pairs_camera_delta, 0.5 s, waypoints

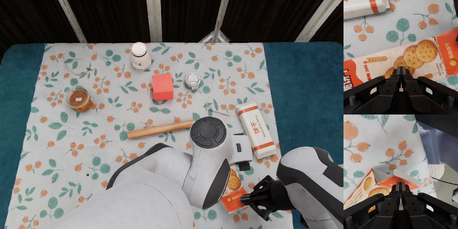R 218 245 711, -55 37 75, -39 68 -62, 1. L 146 159 762, 24 39 89, 6 91 -41, 1. Camera 844, 1 -36 -93

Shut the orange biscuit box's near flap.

R: position x=+4 y=+16 z=+31 rotation rx=-12.6 ry=+9.2 rz=+19.5 grip=-1 | L: position x=+5 y=+10 z=+23 rotation rx=-1.5 ry=-1.1 rz=-0.1 grip=-1
